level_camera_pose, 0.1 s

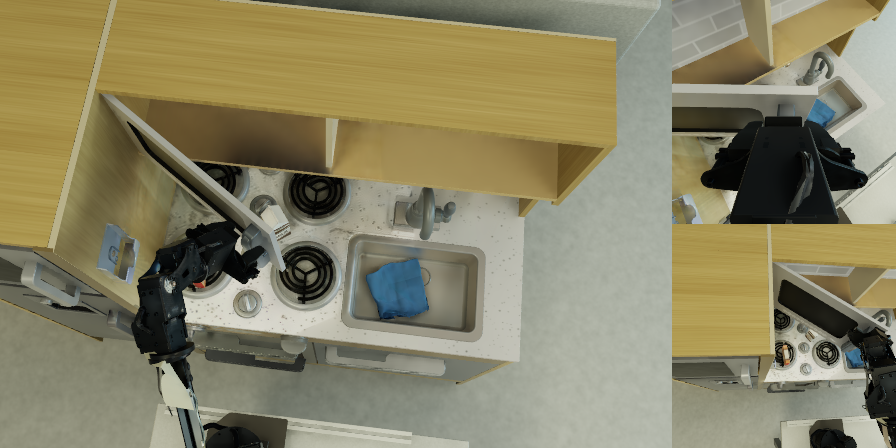R -121 842 239, 45 73 51, 77 -2 -64, 39. Camera 1249, 0 95 30, 100 0 0
R470710310545573551577498436039

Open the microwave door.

R471698310538574556582500443050
